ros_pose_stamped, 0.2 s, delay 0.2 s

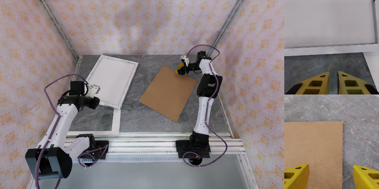R 573 -286 52, 33 76 -56, 88 -47 -12, 50. L 249 286 130, 45 -16 -88, -34 -94 0, 9. Camera -112 3 852, 49 0 -87, 0 -100 0
right_pose: {position: {x: 0.5733, y: -0.2857, z: 0.0523}, orientation: {x: -0.771, y: -0.431, z: -0.373, w: 0.285}}
right_gripper: {position: 0.0502}
left_pose: {position: {x: 0.2491, y: 0.2856, z: 0.1300}, orientation: {x: 0.954, y: -0.165, z: 0.245, w: 0.041}}
left_gripper: {position: 0.0088}

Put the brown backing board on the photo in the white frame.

right_pose: {position: {x: 0.5757, y: -0.2929, z: 0.0104}, orientation: {x: -0.781, y: -0.418, z: -0.361, w: 0.292}}
right_gripper: {position: 0.0504}
left_pose: {position: {x: 0.1973, y: 0.1987, z: 0.1074}, orientation: {x: 0.881, y: -0.426, z: 0.206, w: -0.018}}
left_gripper: {position: 0.0159}
